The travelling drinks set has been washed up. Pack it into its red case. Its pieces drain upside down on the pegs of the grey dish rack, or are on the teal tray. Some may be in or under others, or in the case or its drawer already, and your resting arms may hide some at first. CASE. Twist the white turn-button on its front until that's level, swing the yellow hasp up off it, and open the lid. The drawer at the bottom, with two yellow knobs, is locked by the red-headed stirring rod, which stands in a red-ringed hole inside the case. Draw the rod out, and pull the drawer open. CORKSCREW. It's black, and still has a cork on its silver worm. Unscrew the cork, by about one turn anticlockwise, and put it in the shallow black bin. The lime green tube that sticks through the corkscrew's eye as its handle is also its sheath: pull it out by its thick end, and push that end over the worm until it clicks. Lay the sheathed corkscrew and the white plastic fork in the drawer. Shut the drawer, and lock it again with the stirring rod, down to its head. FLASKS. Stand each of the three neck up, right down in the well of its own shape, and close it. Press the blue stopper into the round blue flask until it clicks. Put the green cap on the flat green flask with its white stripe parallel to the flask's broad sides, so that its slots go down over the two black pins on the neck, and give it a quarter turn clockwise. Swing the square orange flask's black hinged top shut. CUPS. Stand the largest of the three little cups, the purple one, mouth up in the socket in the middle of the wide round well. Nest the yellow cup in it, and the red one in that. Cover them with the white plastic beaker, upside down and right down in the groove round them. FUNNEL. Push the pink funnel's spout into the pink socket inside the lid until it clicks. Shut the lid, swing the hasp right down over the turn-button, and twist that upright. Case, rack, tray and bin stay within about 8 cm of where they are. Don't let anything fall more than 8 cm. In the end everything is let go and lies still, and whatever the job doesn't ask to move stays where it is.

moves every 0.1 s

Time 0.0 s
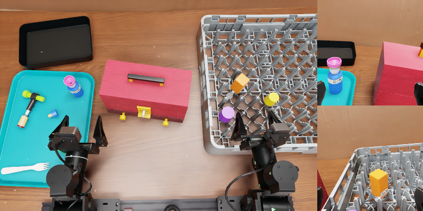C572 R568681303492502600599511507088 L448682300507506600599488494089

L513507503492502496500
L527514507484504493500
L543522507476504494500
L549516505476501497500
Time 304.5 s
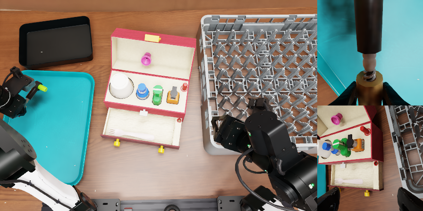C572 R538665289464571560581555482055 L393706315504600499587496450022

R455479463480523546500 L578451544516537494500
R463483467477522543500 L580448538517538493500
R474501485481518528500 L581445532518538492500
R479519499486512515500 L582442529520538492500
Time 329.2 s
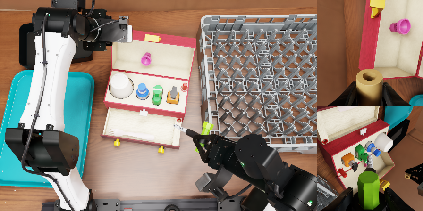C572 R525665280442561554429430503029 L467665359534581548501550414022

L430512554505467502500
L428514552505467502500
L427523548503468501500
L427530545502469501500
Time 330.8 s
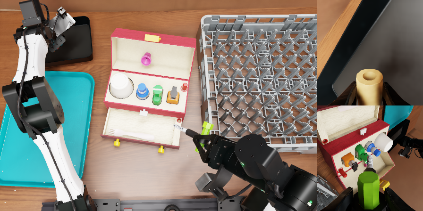C572 R525665280442561554429430503029 L406715389488581557566549443022

L492546494494496501500
L492532495495497502500
L492520498497497502500
L491516498498497503500
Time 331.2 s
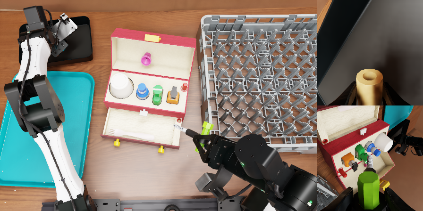C572 R525665280442561554429430503029 L406720388489583554566547442022

L491516498498497503500
L492517498498497503500
L493517497498497502500
L496514497497498501500
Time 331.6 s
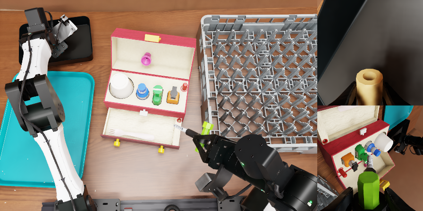C572 R525665280442561554429430503029 L405723388486583553566548443022

L497508498
hold
L500495502
L500495502
L500495502
L500495502
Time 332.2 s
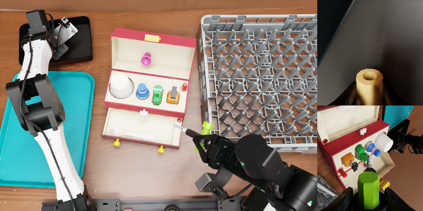C572 R525665280442561554429430503029 L404725387485584552567547442022

L500495502
L500496502
L500496503
L500496502
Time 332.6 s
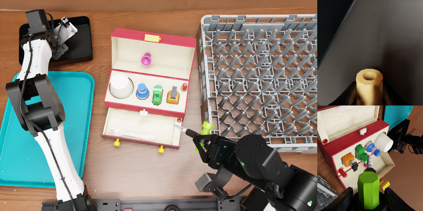C572 R525665280442561554429430503029 L404725388485584552567547443022

L500497502
hold
hold
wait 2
R496507502487506503500 L500500500500500500520
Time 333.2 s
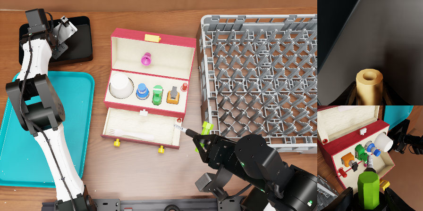C572 R525665281442562554429430504029 L404724388485584552567548443026

R492513504474512505500 L500500500500500500520
R489517504461520510500 L500500500500500500512
R487516501453525514500
R487511499451529517500 L502476495502500500500
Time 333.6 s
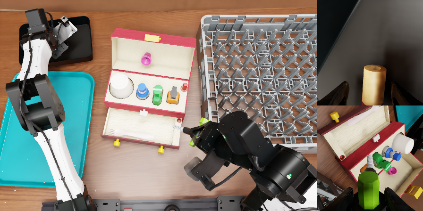C572 R523670285450577540438436544029 L404724388485584552567548443041

R486508498450532517500 L503452491503500501500
R486506498450534517500 L504441487
R486505499449535516500 L504431488505500501500
R487504500449536515500 L521434494508508500508
